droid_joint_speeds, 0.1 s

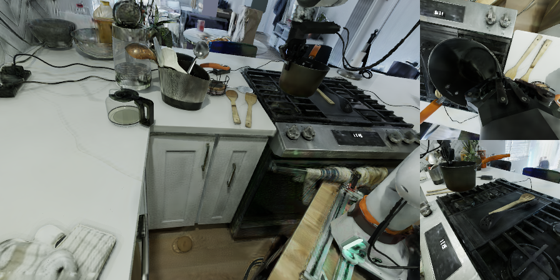R joints -12 3 -14 -102 -4 102 6, 503 -264 197, -9 -7 -99, 51 85 -10, 4. Camera 225 620 447, 43 -65 -63, -74 -65 16

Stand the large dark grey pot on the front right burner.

[-0.22, -0.14, -0.22, -0.16, -0.04, 0.08, -0.42, 0.99]
